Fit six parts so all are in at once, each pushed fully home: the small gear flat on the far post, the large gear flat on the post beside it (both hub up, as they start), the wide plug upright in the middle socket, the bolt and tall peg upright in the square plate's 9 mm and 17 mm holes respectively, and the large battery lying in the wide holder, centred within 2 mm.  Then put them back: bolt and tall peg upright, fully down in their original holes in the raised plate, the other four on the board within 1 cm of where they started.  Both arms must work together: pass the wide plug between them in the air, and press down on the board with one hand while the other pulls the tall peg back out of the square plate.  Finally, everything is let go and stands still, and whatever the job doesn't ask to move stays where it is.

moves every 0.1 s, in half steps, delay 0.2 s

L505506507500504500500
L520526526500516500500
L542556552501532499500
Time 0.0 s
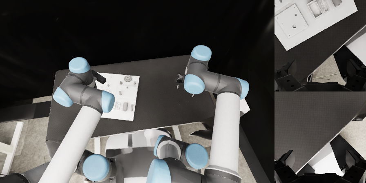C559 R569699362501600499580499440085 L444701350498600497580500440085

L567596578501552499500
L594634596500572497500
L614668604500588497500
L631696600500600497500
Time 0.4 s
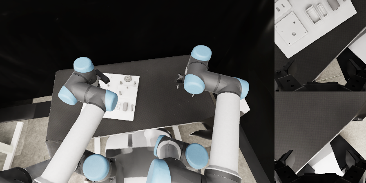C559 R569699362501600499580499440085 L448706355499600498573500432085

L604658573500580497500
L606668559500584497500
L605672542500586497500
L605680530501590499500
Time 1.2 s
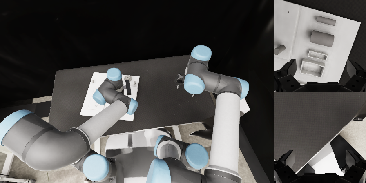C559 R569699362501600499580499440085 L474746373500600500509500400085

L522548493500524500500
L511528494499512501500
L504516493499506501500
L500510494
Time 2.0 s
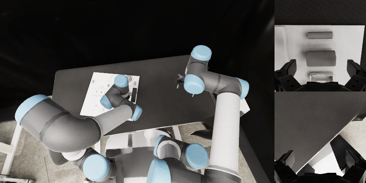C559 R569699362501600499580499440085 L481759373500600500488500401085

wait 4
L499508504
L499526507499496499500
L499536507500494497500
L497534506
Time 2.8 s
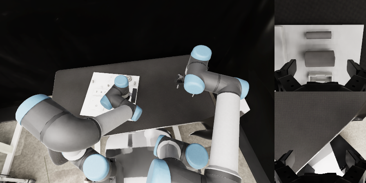C559 R569699362501600499580499440085 L481759372500600500487500401085

L499526504
L499516501
L500508500
L500504500
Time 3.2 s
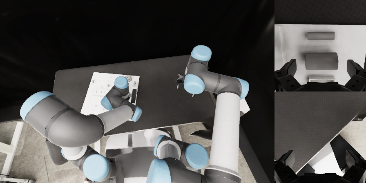C559 R569699362501600499580499440085 L481763373500600500489500401085

hold
hold
hold
hold
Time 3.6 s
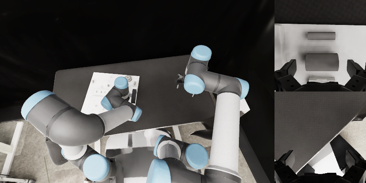C559 R569699362501600499580499440085 L481764373500600500490500401085

hold
hold
L500500500500500503460
L500500500500500503460
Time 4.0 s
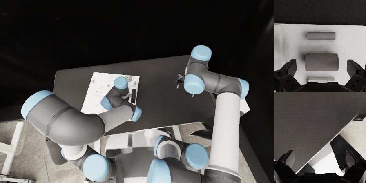C559 R569699362501600499580499440085 L481764373501600500490500401085

L500500500500500503460
hold
L501498501500502500460
L501498501500502500460
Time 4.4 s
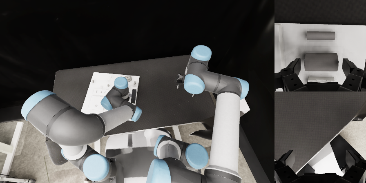C559 R569699362501600499580499440085 L480764373500600500490500400064

L501498501500502500460
L500498500500500500460
L500500500501500499460
hold
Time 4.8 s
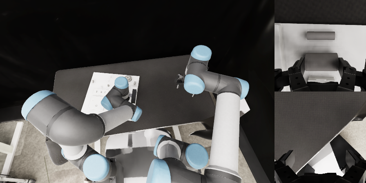C559 R569699362501600499580499440085 L481764373500600500490500401054

hold
hold
hold
L500494500
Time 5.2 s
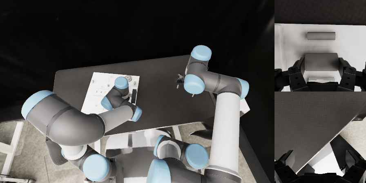C559 R569699362501600499580499440085 L481764373500600500490500401054

L500490500
L497466500
L496446502
L496448502
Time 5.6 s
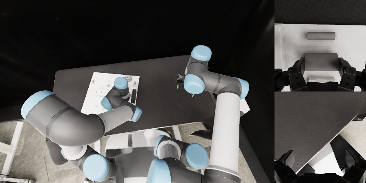C559 R569699362501600499580499440085 L481763373500600500490500401054

L497460500
L499474501
L499486501
L499492501
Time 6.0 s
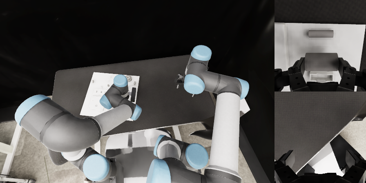C559 R569699362501600499580499440085 L480759373500600500490500401054

L500494503
L501496501
hold
hold
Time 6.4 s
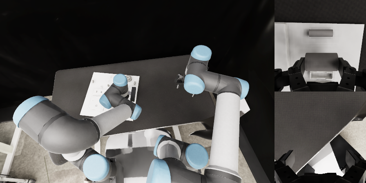C559 R569699362501600499580499440085 L480757373500600500490500401054

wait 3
L472502507496500502490
L409502520492502503490
L347502526487504502490
L331502525486504501490
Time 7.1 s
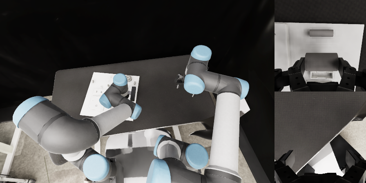C559 R569699362501600499580499440085 L479757374500600500490500401054

L362502518489504501490
L408502509492502500490
L448504504
L475504501
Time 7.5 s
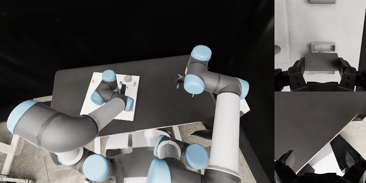C559 R569699362501600499580499440085 L462756377500600495489495401054

L487504499
L494504500
L499504499
hold
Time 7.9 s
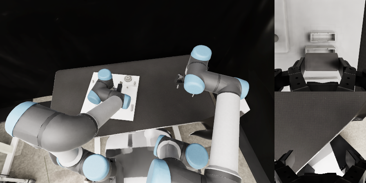C559 R569699362501600499580499440085 L457756377500600494488494401054

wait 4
L500504500
L500508500
L500512500
L500514500
L500512500
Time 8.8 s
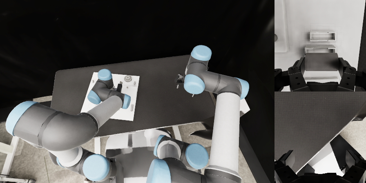C559 R569699362501600499580499440085 L457757377500600493488493401054

L500512500
L501510501
L501508501
L500508500503500500490
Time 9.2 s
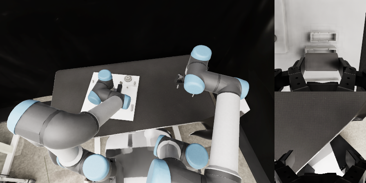C559 R569699362501600499580499440085 L457759377500600493488493401054

L500508500504500498490
L499510499507500498490
L499512499510500498490
L499510499508500500490
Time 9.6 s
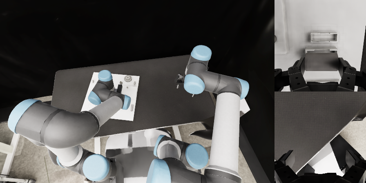C559 R569699362501600499580499440085 L457759378500600494488494401054

L499510499508500500490
L499508499507500501490
L499506499506500500490
L499506499
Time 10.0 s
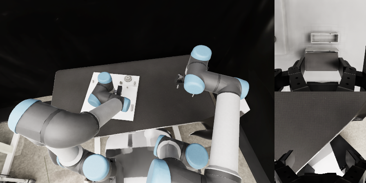C559 R569699362501600499580499440085 L457761377501600497488497401054

L499506499
L499506499
L499506499
L497506500
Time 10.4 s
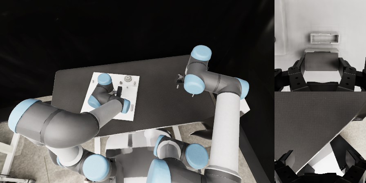C559 R569699362501600499580499440085 L458762377501600499488499401054

L497508500
L499508501
L499510499
L499508499
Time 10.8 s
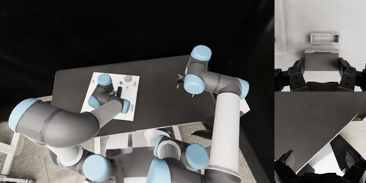C559 R569699362501600499580499440085 L457762377501600499488499401054

L499506499
L499506499
L499506499
L499506499
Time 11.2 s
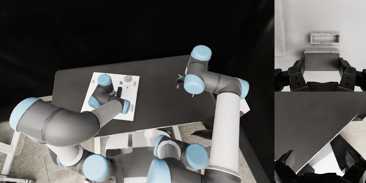C559 R569699362501600499580499440085 L457763377501600499488499401054

L500504500
hold
hold
hold
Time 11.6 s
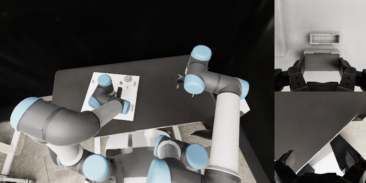C559 R569699362501600499580499440085 L457764377501600499488499401054

hold
L500500500501500501517
L500500500501500501517
L500500500501500501517
L499500499500500500517
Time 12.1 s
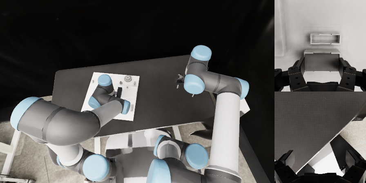C559 R569699362501600499580499440085 L457764377501600499488500401054

L499500499500500500513
hold
hold
hold
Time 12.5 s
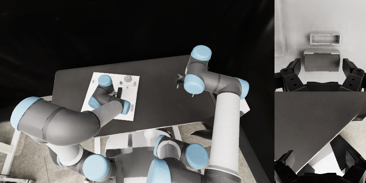C559 R569699362501600499580499440085 L457764377500600500488500401071

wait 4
L500494500
L500488500
L501472501
L502458504
L503458506
L503464506
L502474504501500499460
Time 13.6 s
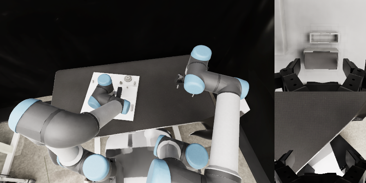C559 R569699362501600499580499440085 L457762377500600500488500401072

L502480504501500499460
L503488503501500499460
L503492503
L503494503500500500471
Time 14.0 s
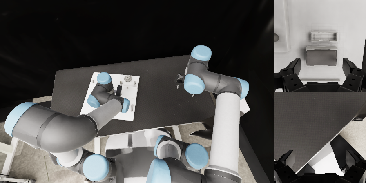C559 R569699362501600499580499440085 L457758377501600500488500401064

L503496503500500500485
L503496503
hold
hold
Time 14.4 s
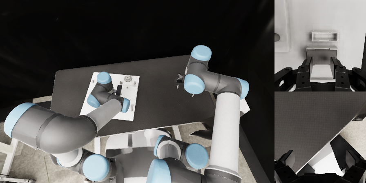C559 R569699362501600499580499440085 L457758377501600500488500401030

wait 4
L503500503500494500500
L505500507500486500500
L508498512500474500500
L508498518500464500500
L511498524500452500500
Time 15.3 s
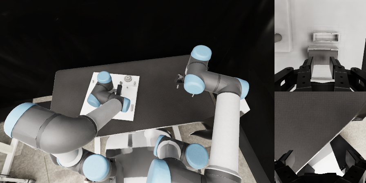C559 R569699362501600499580499440085 L458757378501600500491500400029

L514498529500442500500
L516498533499434501500
L519498536499426501500
L520496540497420500500
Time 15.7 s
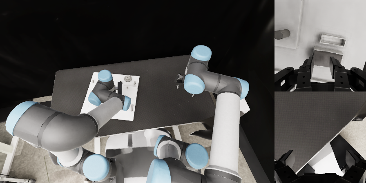C559 R569699362501600499580499440085 L459756381501600501509501400029

L520496543497416500500
L522496544499412501500
L523498546499410501500
L523498546499408501500
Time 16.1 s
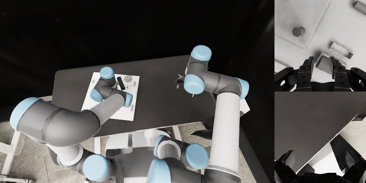C559 R569699362501600499580499440085 L462755385501600500540500409029

L523498546499408501500
L522498544499410501500
L520498543499414501500
L520500540499418501500
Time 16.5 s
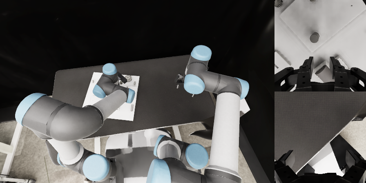C559 R569699362501600499580499440085 L465755390501600500568500427029

L519500539499424501500
L517502535499430501500
L516502530499438501500
L514502526499446501500
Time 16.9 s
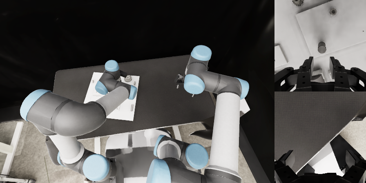C559 R569699362501600499580499440085 L468754396501600500591499459029

L511502521499456501500
L506504514500468500500
L502504510500480500500
L500504506500490500500
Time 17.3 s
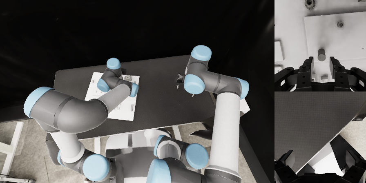C559 R569699362501600499580499440085 L470754399501600500598499481029

L500504503
L499504501
L499504501
L499504501
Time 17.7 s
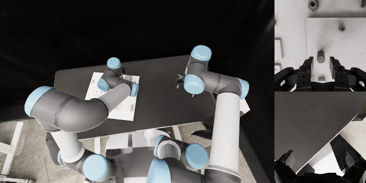C559 R569699362501600499580499440085 L470754400501600500599499487029

L499504501
hold
hold
hold
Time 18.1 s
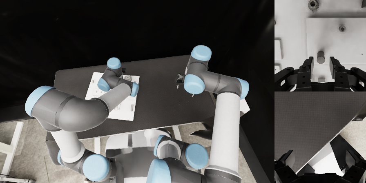C559 R569699362501600499580499440085 L470754400501600500599499487029

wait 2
L500512500
L500536500
L499550499
L499546499
L497534497
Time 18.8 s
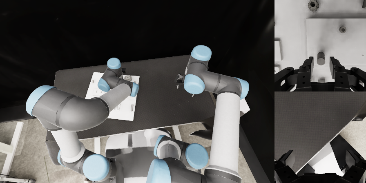C559 R569699362501600499580499440085 L470756400501600500599499487029

L497520497
L498512496
L498508496
L498504496
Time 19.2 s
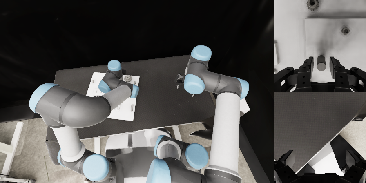C559 R569699362501600499580499440085 L470760400501600500599499487029

hold
hold
hold
hold
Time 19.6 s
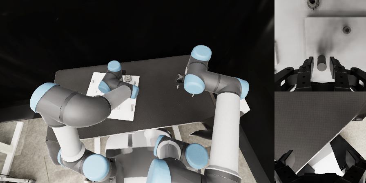C559 R569699362501600499580499440085 L470761400501600500599499487029

hold
L501498501500500500471
L501498501500500500471
L501498501500500500471
hold
L501498501501500501485
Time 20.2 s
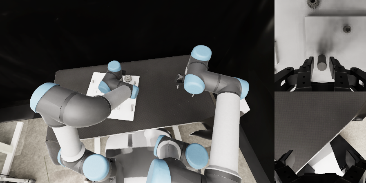C559 R569699362501600499580499440085 L470761400500600500599500487022

L501498501501500501485
L501498501501500501485
hold
hold
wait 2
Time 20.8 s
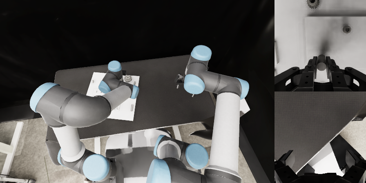C559 R569699362501600499580499440085 L470761400500600500599500488016

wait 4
L500496503
L500496503
L500492503
L500490503
L500486503
L500484503
L500482503
L500480503
L500476503
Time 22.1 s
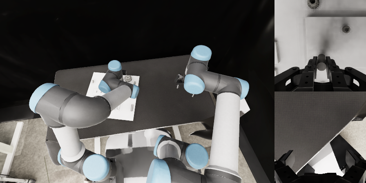C559 R569699362501600499580499440085 L470759400500600500599500488016

L500476503
L493466496
L485456492
L484462491
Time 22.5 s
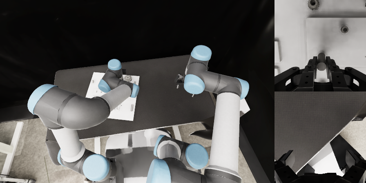C559 R569699362501600499580499440085 L470757400500600500599500488015

L487472494
L490482496
L493492499
L494496500
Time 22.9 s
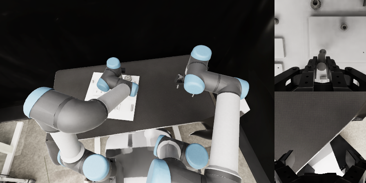C559 R569699362501600499580499440085 L469753399500600500599500487015

L494498500
L494498500
hold
hold
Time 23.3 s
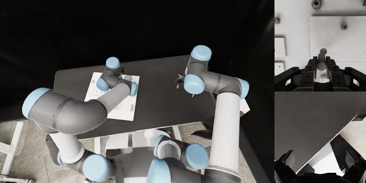C559 R569699362501600499580499440085 L468752399500600500599500487015

hold
hold
hold
hold
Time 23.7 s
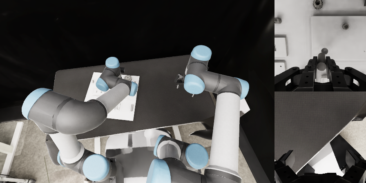C559 R569699362501600499580499440085 L468752399500600500599500487015

L444508481496500502490
L327522429486500503490
L223538364478500504490
L248534370478500504490
L311528393483500504490
L345524397486500501490
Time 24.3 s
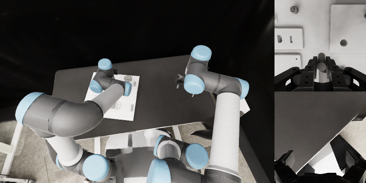C559 R569699362501600499580499440085 L452753393499600496599501487015

L402516427489500501490
L434512448493500499490
L462508468
L482506481
